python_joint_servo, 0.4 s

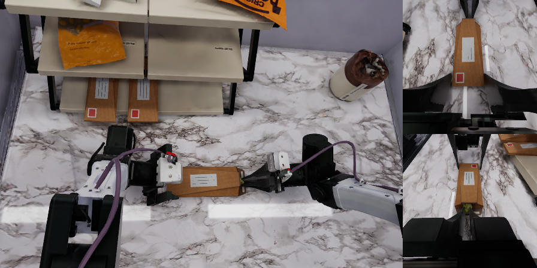R joints 19 118 51 23 -66 -44, 329 -38 28, -1 96 -27, 100 2 3, 9. L joints -4 116 58 -22 66 79, 330 146 19, 0 -91 -41, -100 0 0, 80. Camera 144 210 858, 35 -15 -92, -3 -99 15
right.servo_j([0.326, 2.058, 0.891, 0.402, -1.152, -0.766])
right.gripper.move(0.009)
left.servo_j([-0.068, 2.020, 1.013, -0.378, 1.155, 1.374])
left.gripper.move(0.080)

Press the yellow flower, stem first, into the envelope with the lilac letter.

right.servo_j([0.354, 2.116, 0.897, 0.533, -1.148, -0.670])
right.gripper.move(0.008)
left.servo_j([-0.074, 1.999, 1.008, -0.383, 1.109, 1.361])
left.gripper.move(0.067)
